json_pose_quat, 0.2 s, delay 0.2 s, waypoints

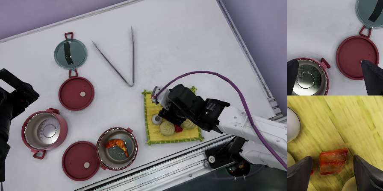R 220 -145 23, 35 34 -87, 71 -70 1, 52. L 392 292 264, 81 16 -56, 26 -96 9, 82. Camera 156 -4 755, 22 -8 -97, -34 -94 0
{"right": {"position": [0.220, -0.145, 0.023], "rotation": [0.092, -0.892, -0.374, -0.237], "gripper": 0.052}, "left": {"position": [0.392, 0.292, 0.264], "rotation": [0.020, -0.874, -0.136, -0.466], "gripper": 0.082}}

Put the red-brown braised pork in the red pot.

{"right": {"position": [0.220, -0.146, 0.023], "rotation": [0.092, -0.892, -0.374, -0.235], "gripper": 0.040}, "left": {"position": [0.392, 0.293, 0.264], "rotation": [0.019, -0.875, -0.130, -0.466]}}
